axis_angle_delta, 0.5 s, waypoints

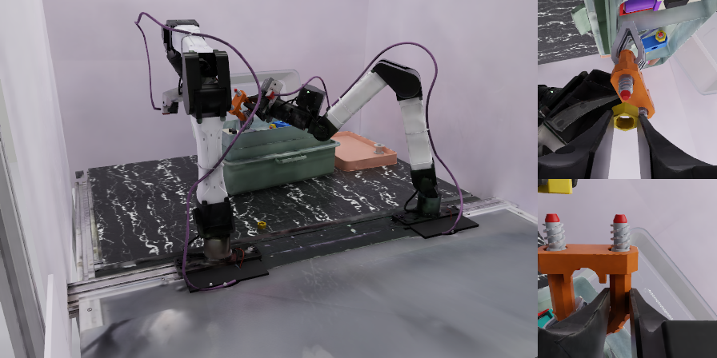R 370 89 289, 63 71 31, 31 -60 74, 17. L 335 185 315, 32 -50 -80, 95 19 26, 21. Camera -919 553 583, 86 -35 -37, -38 -93 0

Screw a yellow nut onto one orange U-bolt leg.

right position: -0.2 0.1 0.2; rotation: 0.60 -0.28 0.75 0.4; gripper: 0.0
left position: 0.5 -0.4 -1.1; rotation: -0.92 0.10 -0.37 1.6; gripper: 0.0
